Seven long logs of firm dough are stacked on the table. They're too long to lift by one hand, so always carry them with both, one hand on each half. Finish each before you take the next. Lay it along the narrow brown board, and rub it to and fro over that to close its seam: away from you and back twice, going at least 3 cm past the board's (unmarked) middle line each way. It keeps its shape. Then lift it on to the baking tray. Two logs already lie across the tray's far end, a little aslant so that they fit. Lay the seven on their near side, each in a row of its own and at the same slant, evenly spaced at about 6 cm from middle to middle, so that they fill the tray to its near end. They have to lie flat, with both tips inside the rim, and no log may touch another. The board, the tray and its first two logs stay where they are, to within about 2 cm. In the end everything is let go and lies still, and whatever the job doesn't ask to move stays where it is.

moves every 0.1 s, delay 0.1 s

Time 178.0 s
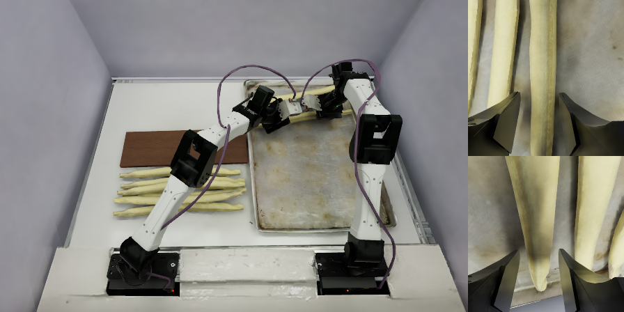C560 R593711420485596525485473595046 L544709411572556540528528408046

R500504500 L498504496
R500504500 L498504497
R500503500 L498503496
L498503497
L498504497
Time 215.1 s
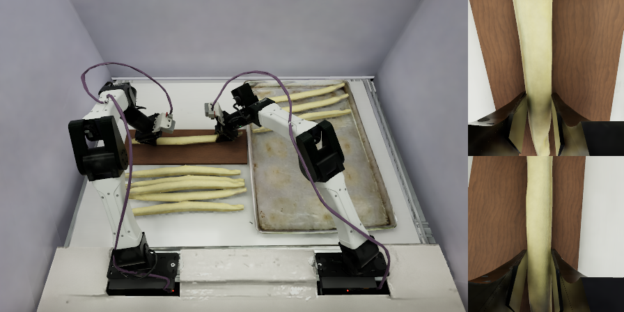C560 R482706386418557494488493599027 L429708384550587502497504400028

R497490454496500503490 L497489452497500503490
R495490463498500504490 L496490462499500503490
R494489472498500504490 L495490470499500503490
R493490488501500504490 L494491485501500503490
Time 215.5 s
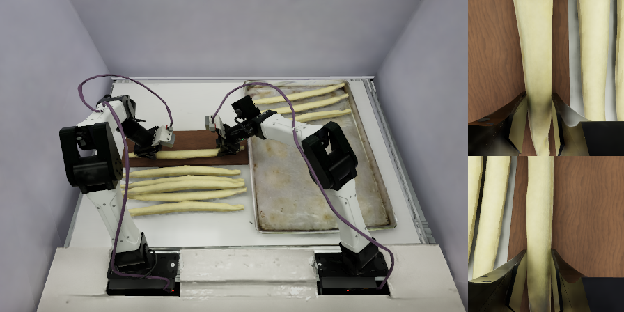C560 R483706372419558490488499599027 L431708370550587498497500400028

R492491495502500505490 L493491493502500503490
R493497498501500505490 L494497496501500503490
R493503498501500504490 L494503496
R493502500501500504490 L494502498
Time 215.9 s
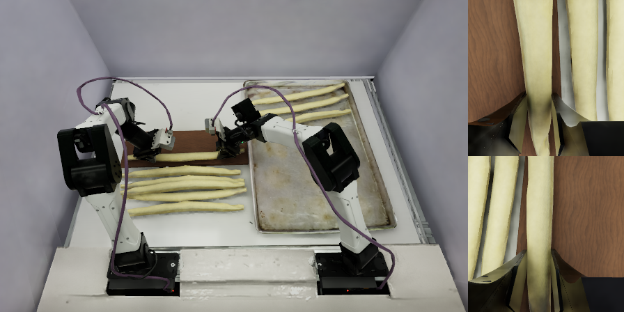C560 R483706370419558491488499599027 L431708369550587498497500400028

R493500502501500504490 L494500500
R492498512502500504490 L493499509501500503490
R492496522502500504490 L493499519
R491495536503500504490 L492498534503500503490
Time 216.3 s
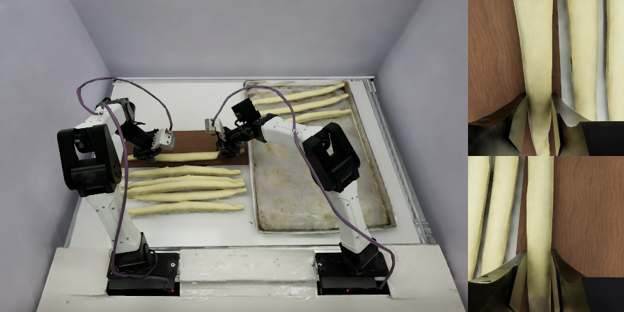C560 R483706370419558490488499599027 L431708369550587498497500400028

R489496547505499505490 L492498547504500502490
R491497551506499505490 L493498550506499502490
R493497550506499505490 L495498551505499502490
R495496549505498505490 L497497550505500501490
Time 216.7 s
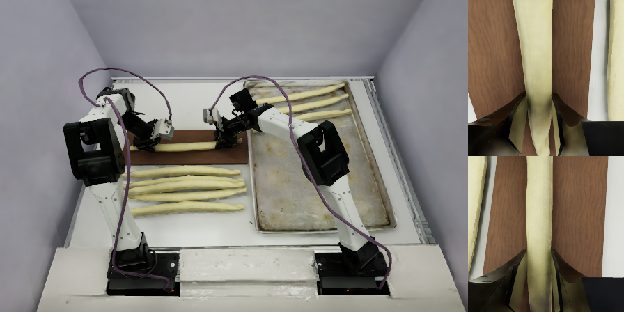C560 R481706382419558493489497599027 L428708380549587500497502400028

R497497539504498504490 L498497541504500501490
R498499528503498504490 L500498529503500501490
R499504511500498503490 L501500512
R499507506500498503490 L501502507
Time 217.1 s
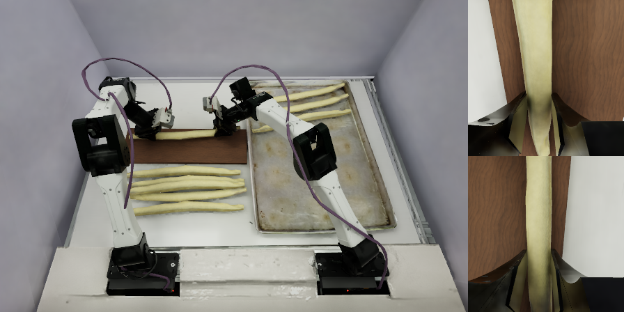C560 R480705394418558495489492599027 L428708392549587503497505400028

R499507504501498504490 L501502505
R499506503501498504490 L501500504
R499501493500498504490 L501496495
R499497483499498503490 L501492485500500501490
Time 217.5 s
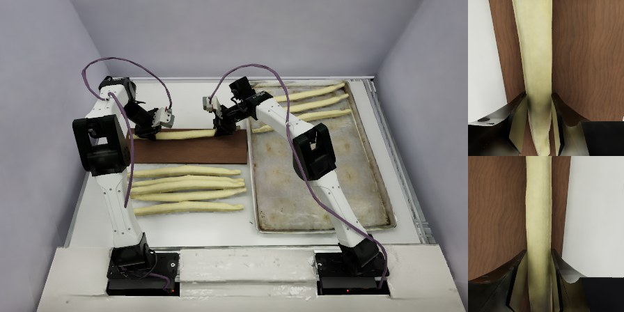C560 R480705394418558495489493599027 L428708392549587503497505400028

R500495469498498503490 L502492470499500501490
R501493456496498502490 L502493457497500501490
R501493450494499502490 L501493449495500502490
R499494451494499502490 L499492450495500503490
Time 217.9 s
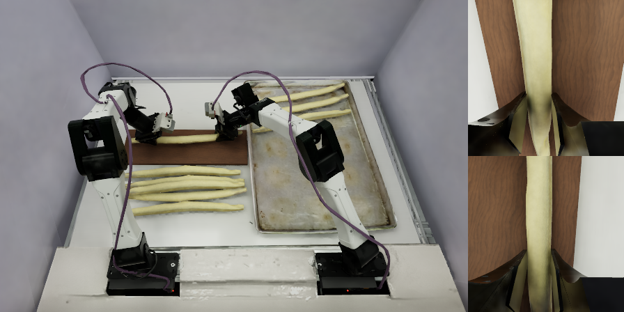C560 R482706387418557495489492599027 L429708385550587504497506400028

R496494458496499503490 L497492456496500503490
R495492466497499503490 L496491463497500503490
R494492476498499503490 L494491474497500503490
R493493481498499504490 L494492479498500503490
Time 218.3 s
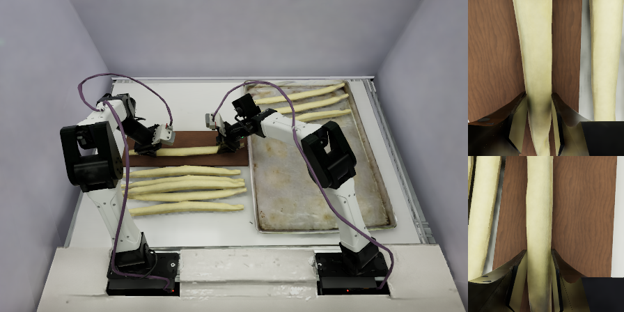C560 R483706375419558492488497599027 L431708373550587500497502400028

R493493484499500504490 L494492482498500503490
R493494485499499504490 L494493483498499503490
R493494486498499503490 L494494484498499503490
R493498490499499503490 L494498487498499503490
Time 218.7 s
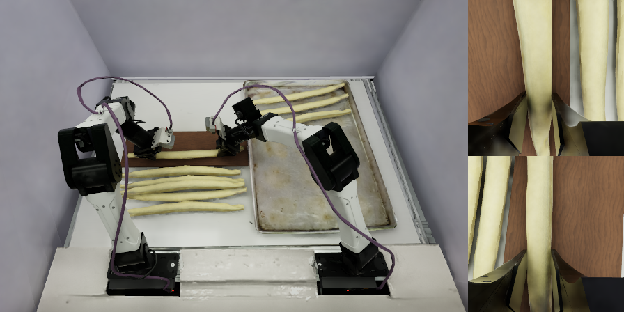C560 R483706372419558493489497599027 L431708371550587501496503400028

R493501491498499503490 L494501488498499503490
R493503491498499503490 L494503488497499503490
R493502492498499503490 L494501490497499503490
R493501494498499503490 L494500492496500502490
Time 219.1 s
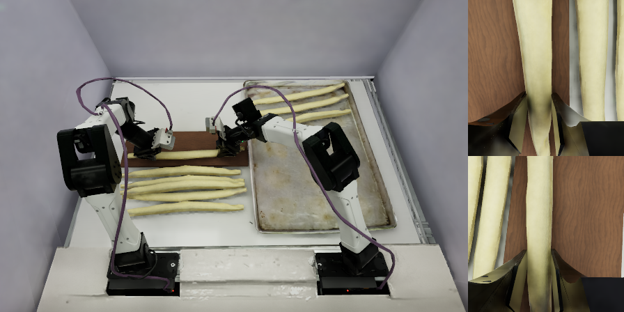C560 R483706372418557493489496599027 L431708371550587502496504400028

R493498495498499503490 L494499493496499502490
R493495496498499503490 L494497494496499502490
R493496496498499503490 L494497494496499503490
R493496496498499503490 L494497494496499502490
R493496496498499503490 L494497494496499502490
R493495496498499503490 L494497494496499502490
R493495496498499503490 L494497494496499502490
R493496496498499503490 L494497494496500503490
R494496497498499503490 L494497494497499502490
R495496499 L496498497
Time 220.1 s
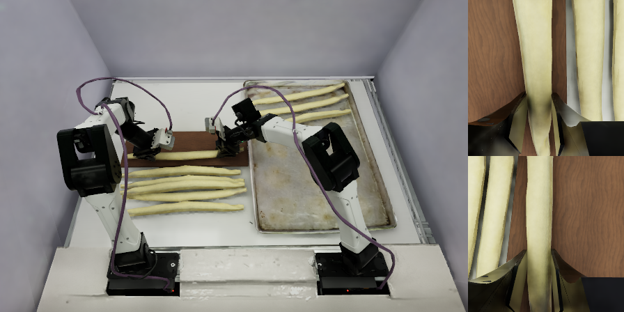C560 R483706371418557492489498599027 L430708370549587500496502400028

R496496502 L497498499
R497496503502499502490 L498498501
R498497504502499502490 L499498502
R498497504503499502490 L499498502
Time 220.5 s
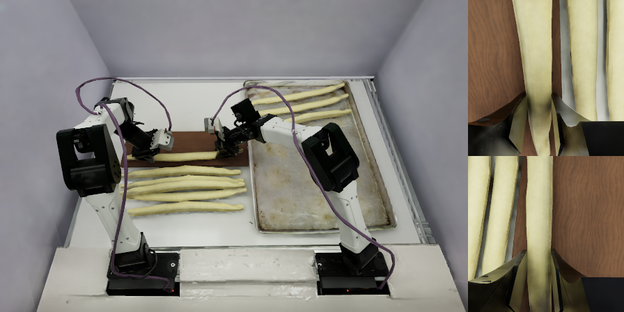C560 R482706370418557491489500599027 L429708368548588498496500400028

R498497504503499502490 L499498503
R498497504503499502490 L499498503
R498497504503499502490 L499498503
R498497503 L499499502
R498498503 L499499502
R498498502
R498498502
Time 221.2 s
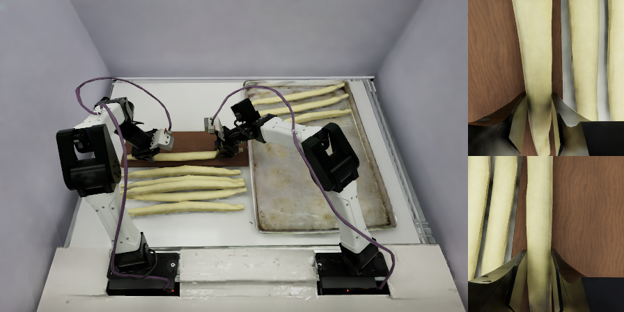C560 R482706370418556491489500599027 L429708369548588499496501400028

R498499501
hold
hold
hold
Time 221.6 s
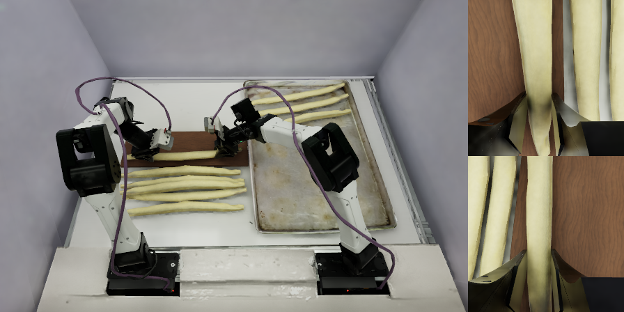C560 R481706371417556491489499599027 L429708369548588499496501400028

L502499499
L502499499
R500509500 L501501499
R500518500 L501504498
R498520506 L499504504
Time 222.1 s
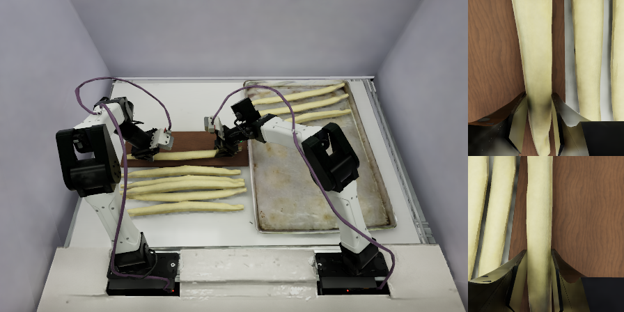C560 R481705371417555492489498599027 L429708370547588500496502400028

R497522512 L498503509500500499490
R498517524501500498490 L499502522500500498490
R500513536502501497490 L500502535501501497490
R503512535501501495490 L505505537500502496490
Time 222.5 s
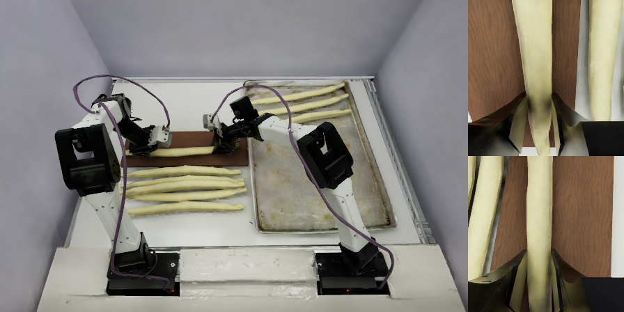C560 R478706377414551492487493599027 L425707375544590504498506400028

R507510528499501494490 L509507531498502495490
R510509520497501493490 L512508523497501495490
R511509515495501493490 L513508517496501495490
R511509511495501493490 L513509514495501495490
